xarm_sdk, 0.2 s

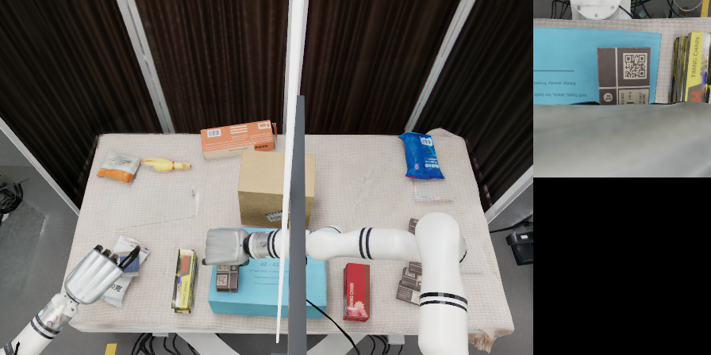R 322 130 151, -18 0 -98, 0 100 0, 47, tips -19 87 125, -34 125 144, -31 76 88, -43 78 70, -59 76 60. L 300 362 207, 56 -34 -76, 43 -66 61, 87, tips 2 72 139, 15 144 149, 19 75 87, 34 77 76, 49 78 63. Camera -33 17 1200, 49 2 -87, 3 -100 -1
right.set_servo_cartesian([322.1, 129.5, 151.4, 180.0, -10.2, 179.8])
right.set_gripper_position(375)
right.move_thumb(-18.9, 86.6, 124.8)
right.move_index(-34.0, 125.1, 144.1)
right.move_middle(-30.8, 75.9, 88.5)
right.move_ring(-42.9, 78.0, 69.9)
right.move_little(-58.9, 75.9, 60.5)
left.set_servo_cartesian([299.9, 361.9, 206.5, 141.0, -13.2, 43.3])
left.set_gripper_position(708)
left.move_thumb(2.1, 72.3, 138.8)
left.move_index(14.9, 144.4, 149.4)
left.move_middle(19.3, 75.4, 86.9)
left.move_ring(33.9, 76.7, 75.5)
left.move_little(49.0, 78.5, 62.9)

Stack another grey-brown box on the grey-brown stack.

right.set_servo_cartesian([323.5, 130.6, 145.4, 179.8, -9.8, 179.8])
right.set_gripper_position(224)
right.move_thumb(-19.0, 86.2, 125.3)
right.move_middle(-30.7, 75.9, 88.4)
left.set_servo_cartesian([299.9, 361.8, 206.4, 141.0, -13.2, 43.3])
left.set_gripper_position(734)
left.move_thumb(2.1, 72.7, 138.5)
left.move_index(15.0, 143.8, 149.4)
left.move_middle(19.3, 75.4, 86.8)
